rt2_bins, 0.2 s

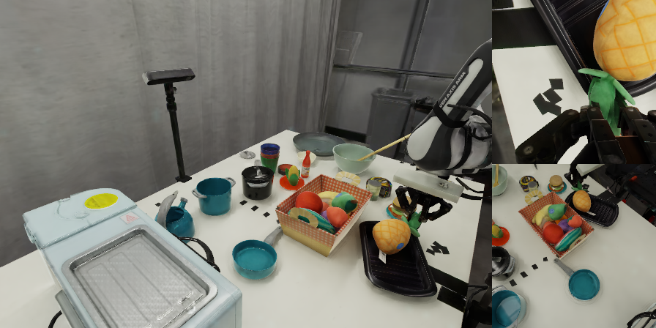R 386 -246 68, 0 0 -100, 100 -10 0, 20. Camera 355 531 563, 57 -69 -46, -77 -64 1

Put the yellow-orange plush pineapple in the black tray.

0 128 128 128 128 128 128 255
